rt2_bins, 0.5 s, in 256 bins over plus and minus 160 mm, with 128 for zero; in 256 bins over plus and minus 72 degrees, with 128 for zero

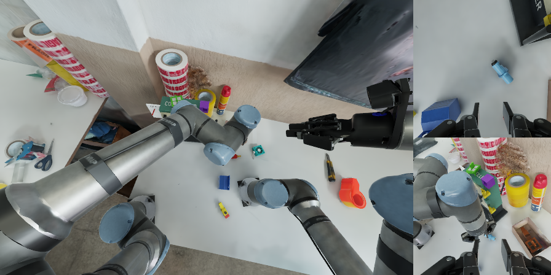R 183 -293 454, 41 58 -70, 61 -75 -26, 34. L 220 -139 158, -6 8 -99, 89 -45 -9, 36. Camera 69 6 762, 37 -13 -92, -15 -99 7

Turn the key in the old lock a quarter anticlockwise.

0 128 128 128 128 128 128 156 128 128 128 128 128 128 150
